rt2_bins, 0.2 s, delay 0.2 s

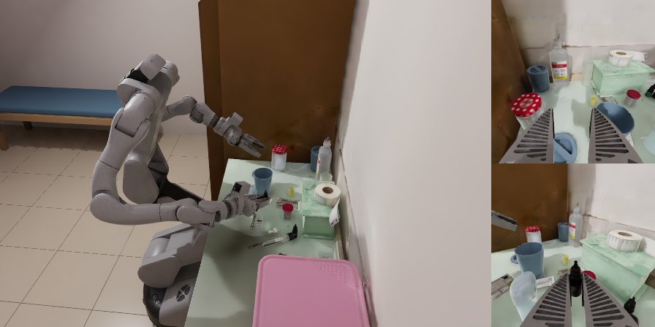R 451 -127 143, 57 74 -36, 80 -59 5, 20. L 402 190 175, 85 -11 -51, -13 -99 0, 67. Camera 490 -1305 1122, -8 82 -56, 99 10 0

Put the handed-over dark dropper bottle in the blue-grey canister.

0 133 144 128 127 126 133 236 132 105 134 127 127 116 133
